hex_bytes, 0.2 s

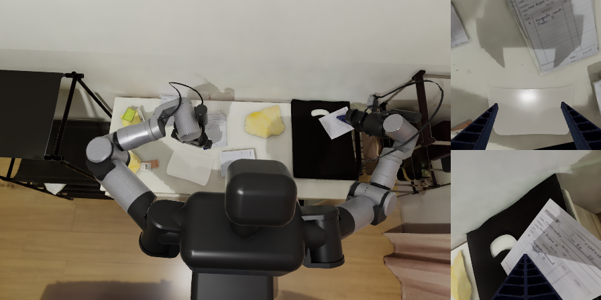R 495 1160 506, -39 73 56, 74 61 -29, 0. L -108 1114 367, 2 100 8, 95 0 -30, 86. Camera 1189, 1 96 30, 100 -1 0

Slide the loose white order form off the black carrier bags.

800822828800800800FFF8008008008008008002B5
